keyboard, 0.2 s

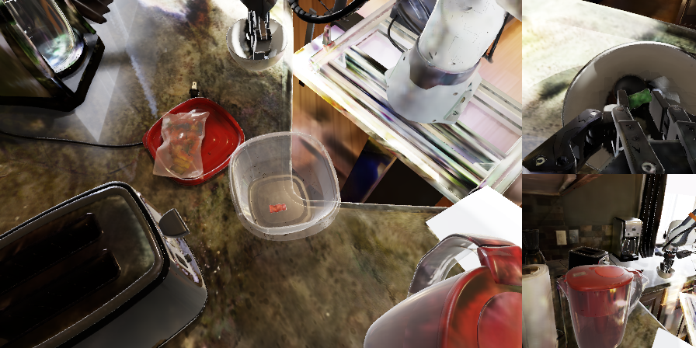R -5 516 542, 0 100 0, 16 0 -99, 27. Camera 554, 0 89 45, 100 0 0

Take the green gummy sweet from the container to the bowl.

> f6 s1 x27
